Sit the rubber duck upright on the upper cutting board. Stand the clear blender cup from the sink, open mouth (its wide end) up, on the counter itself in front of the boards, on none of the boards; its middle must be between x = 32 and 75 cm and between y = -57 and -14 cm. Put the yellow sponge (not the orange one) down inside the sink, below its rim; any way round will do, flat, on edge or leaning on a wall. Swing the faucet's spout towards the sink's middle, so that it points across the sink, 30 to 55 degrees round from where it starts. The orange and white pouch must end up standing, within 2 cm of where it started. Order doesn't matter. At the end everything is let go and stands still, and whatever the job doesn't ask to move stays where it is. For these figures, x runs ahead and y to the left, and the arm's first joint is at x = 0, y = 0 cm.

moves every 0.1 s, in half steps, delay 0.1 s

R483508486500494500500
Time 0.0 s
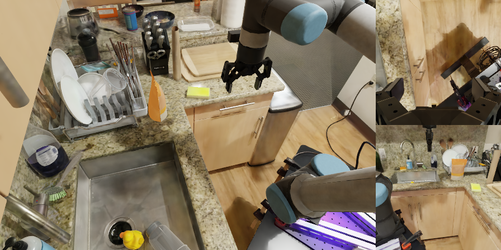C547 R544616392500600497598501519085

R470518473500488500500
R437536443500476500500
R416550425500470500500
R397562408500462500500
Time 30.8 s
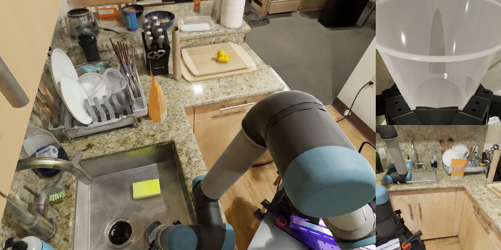C547 R476721313471591530428500431065

R498498501500500500460
R498498501500500500460
R499500498500500500460
hold
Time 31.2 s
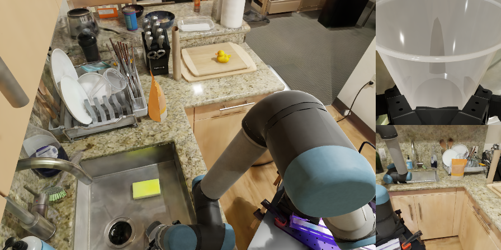C547 R476721313471591530428500431065

hold
hold
hold
R501478502
R500454504
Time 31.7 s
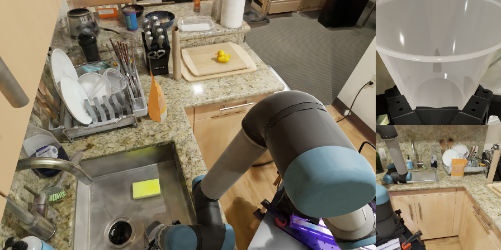C547 R476720313471591530428500431065

R498406508
R497374511
R499346519
R502342524
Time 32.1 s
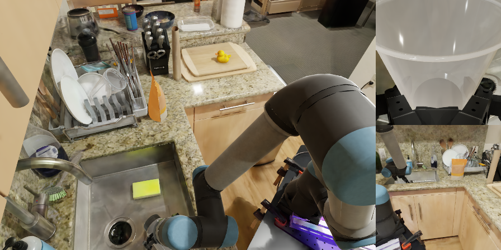C547 R476697316471591530428501431065

R513344541491518496490
R523348551483536489490
R536366571474548487490
R542382582474548487490
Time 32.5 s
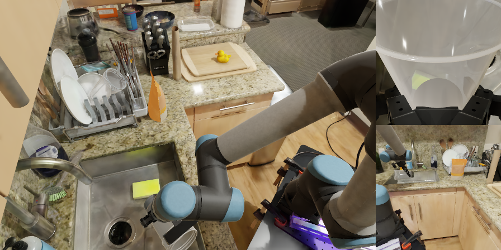C547 R481672325484595525416500447065

R555408605478544489490
R560422618479540491490
R565444628471548497490
R564454627463558504490
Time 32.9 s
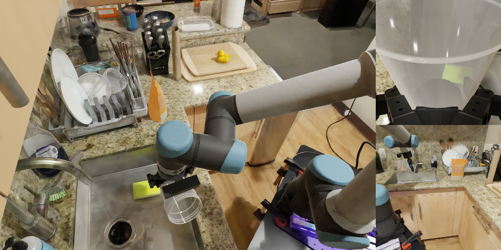C547 R492660346494599512404497473065

R567464632461564508490
R570468633462562509490
R573474638464558508490
R573478638465556507490
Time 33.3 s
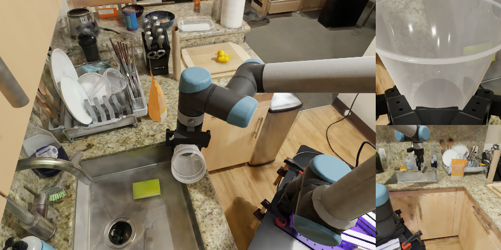C547 R504654370490599492401491512065

R569482640468552504490
R569484640469552506490
R566486642467552507490
R565488645465554507490
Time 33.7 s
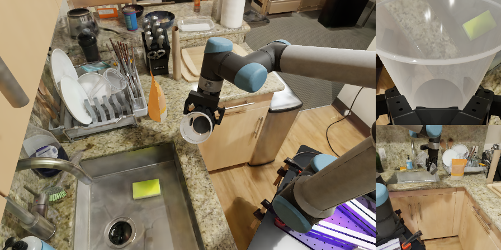C547 R517652394481595476411494545065

R561492646465554507490
R560494647468556508490
R556498649477554520490
R553500651483554527490
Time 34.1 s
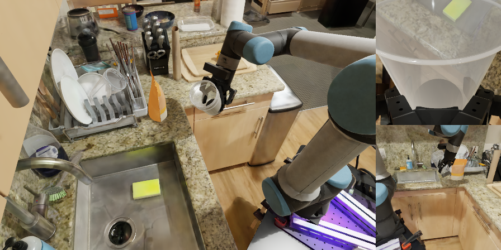C547 R526651417468589468428499570065

R549504653489556534490
R547506654487556534490
R544510656487558534490
R542514657488558536490
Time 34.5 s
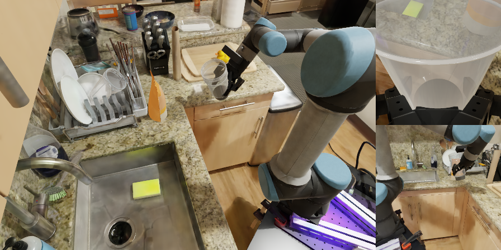C547 R535653448437575479461493592065

R538518657488562536490
R539520659488564536490
R535522643486564537490
R531526629484566538490
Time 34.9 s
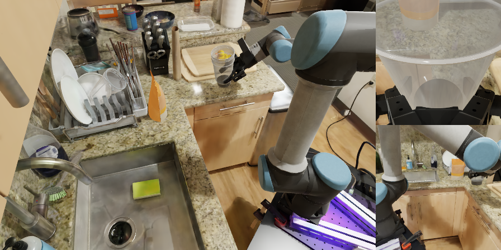C547 R541656475418557503501496600065

R523538606489542526490
R519548594493522513490
R510560565
R504566541
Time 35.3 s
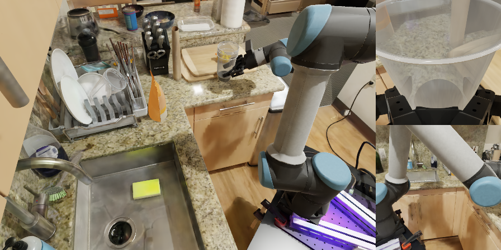C547 R544665489415551513516500599065

R501560518
R500548512
R498538505
R499538503
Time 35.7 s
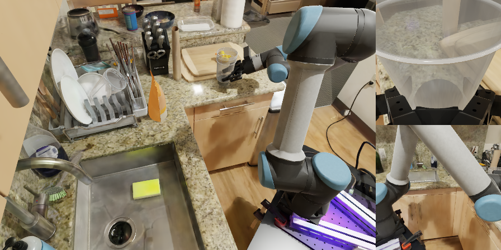C547 R544672491415551514516500599065

R497526499
R499512498
hold
hold
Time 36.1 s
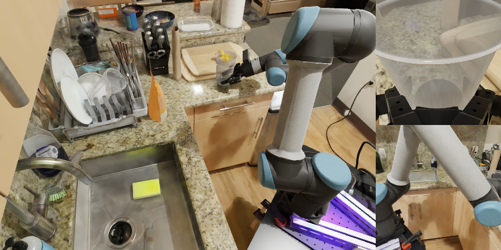C547 R544675491415550514516500599065

hold
R500504500
R500504500
R500506500
R500506500
R500508500
R500508500
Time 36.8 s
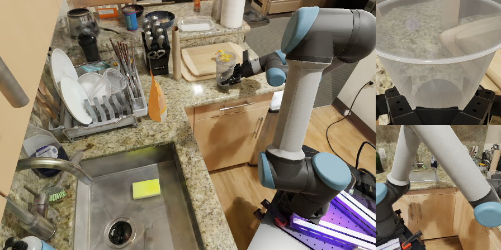C547 R544676491415550514516500599065

R500506500
R500506500
R500506500
R500508500
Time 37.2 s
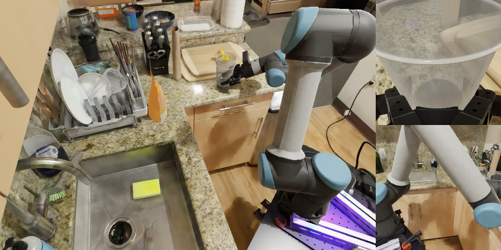C547 R544677491415550514516500599065

R500510500
R500500500
hold
hold
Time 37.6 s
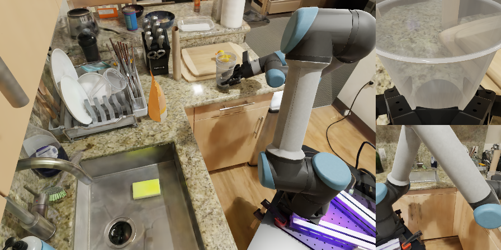C547 R544677491415550514516500599065

hold
hold
R500502500500500500520
R500500500500500500520
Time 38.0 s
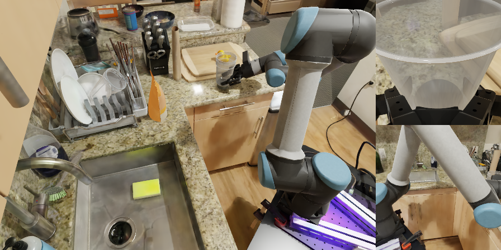C547 R544677491415550514516500599065

R500500500500500500520
R500500500500500500516
R520488498
R537478496
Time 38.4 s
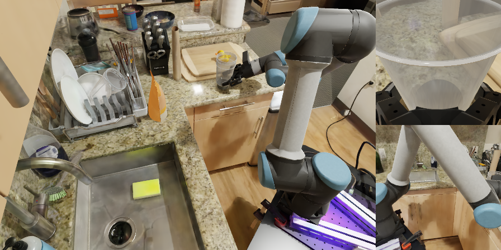C547 R544677491415550513516501599085

R563458491
R573446488
R582434487
R580432488
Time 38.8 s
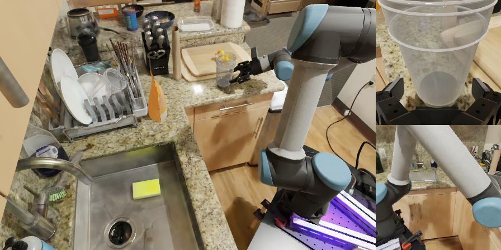C547 R558667489415550513516501599085

R562444493
R545458496
R522478499
R512488500
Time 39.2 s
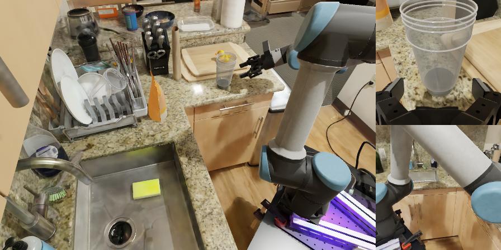C547 R565661488415550513516501599085

R504494503
R504494503
R503496501
R503496501
R503496501
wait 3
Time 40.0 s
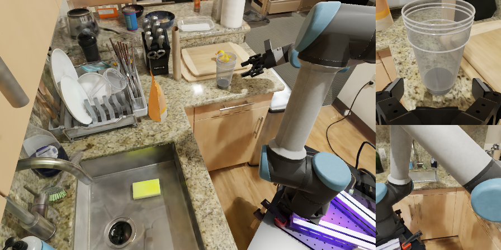C547 R565661488415550514516500599085

hold
hold
hold
hold
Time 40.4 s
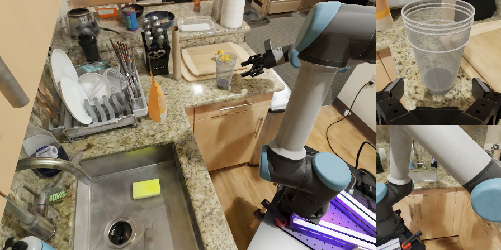C547 R565661488415550514516500599085

hold
hold
hold
hold
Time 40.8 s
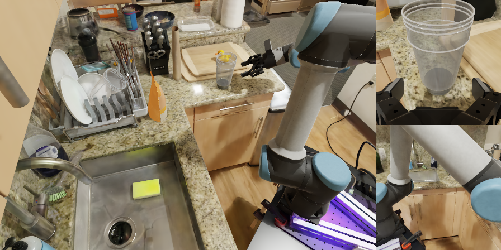C547 R565661488415550514516500599085

hold
hold
hold
hold
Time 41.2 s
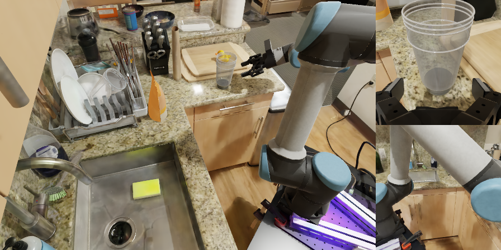C547 R565661488415550514516500599085

done
